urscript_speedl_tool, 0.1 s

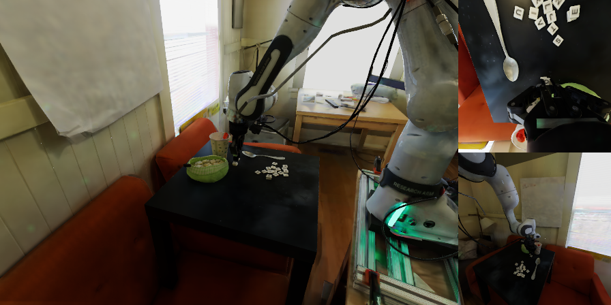R 34 476 844, -2 100 2, -34 2 -94, 17. Camera 518, 0 47 88, 100 0 0

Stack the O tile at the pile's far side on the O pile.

speedl(in_tool([-0.021, -0.006, 0.016, 0.00, 0.02, -0.03]), a=5)
rq_move(255)
